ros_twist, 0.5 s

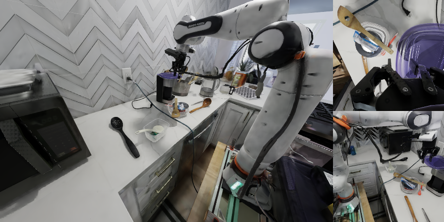R 581 -230 281, 13 -4 -99, 94 -32 14, 48. Camera 160 493 480, 48 -70 -53, -80 -59 6

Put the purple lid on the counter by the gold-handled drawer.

twist: {linear: {x: 0.000, y: 0.000, z: 0.000}, angular: {x: 0.00, y: 0.00, z: 0.00}}
gripper: {position: 0.048}
